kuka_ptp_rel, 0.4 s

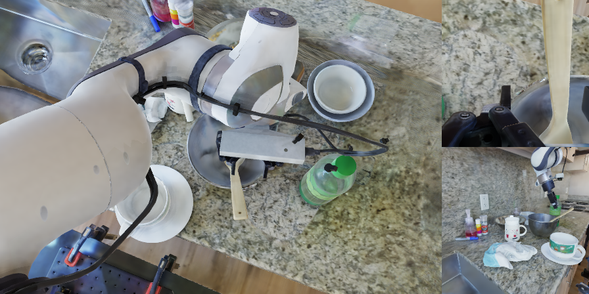R joints 3 14 -25 -113 -10 105 -34, 444 -234 363, -42 -12 -90, -26 97 -1, 59. Camera 256 -247 1145, 26 10 -96, 36 -93 0

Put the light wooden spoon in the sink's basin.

PTP_REL {A1 0.61, A2 -3.18, A3 0.69, A4 -4.02, A5 -3.43, A6 0.03, A7 -1.68}
GRIP(58.0)
